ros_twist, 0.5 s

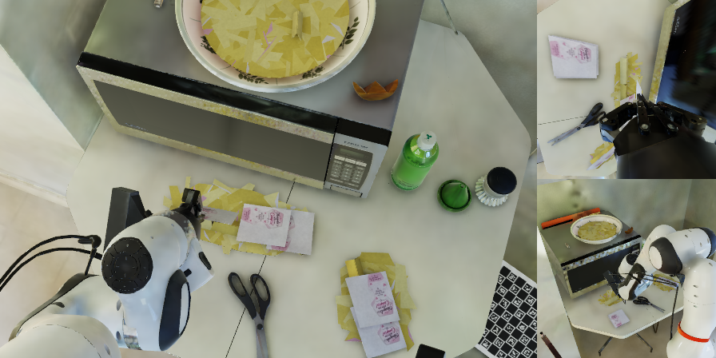R 601 42 152, 46 5 -89, 87 16 46, 2. Camera 372 -212 1218, 31 14 -94, 38 -92 -2

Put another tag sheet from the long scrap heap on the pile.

twist: {linear: {x: -0.109, y: 0.074, z: 0.009}, angular: {x: 0.01, y: 0.11, z: 0.00}}
gripper: {position: 0.000}
